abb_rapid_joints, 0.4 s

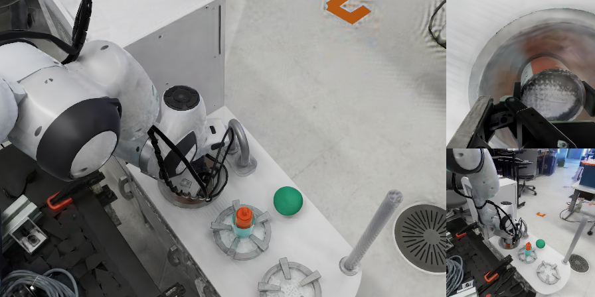R joints 15 81 2 -85 -11 166 -3, 559 181 -15, 0 0 -100, -48 88 0, 66. Camera 290 -349 1124, 29 43 -86, 83 -56 0
MoveAbsJ [14.6,81.2,1.6,-84.6,-11.1,165.9,-3.2], vmax, fine, tool0;
g_MoveTo 65.8;

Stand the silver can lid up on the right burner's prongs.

MoveAbsJ [14.0,80.9,2.1,-85.0,-11.0,165.7,-3.6], vmax, fine, tool0;
g_MoveTo 26.1;
